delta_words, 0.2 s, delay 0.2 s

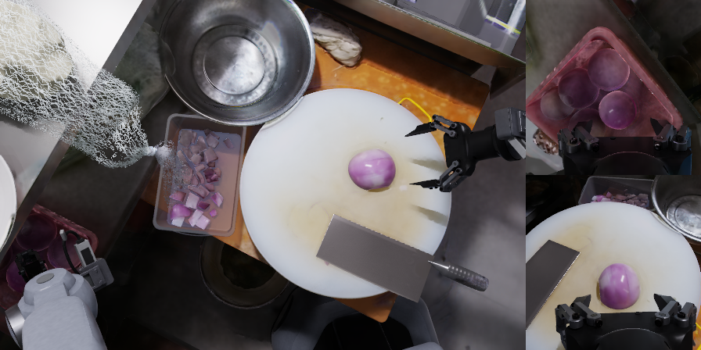R 272 860 169, -61 79 -2, -4 0 100, 90. L -420 895 -53, -51 86 7, 36 28 -89, 83. Camera 1012, 0 99 16, 100 0 0

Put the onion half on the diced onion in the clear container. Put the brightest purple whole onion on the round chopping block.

R left 6 near 2 ccw 2 tipright 1 L left 10 down 2 near 3 tipnear 1 cw 1 open 1
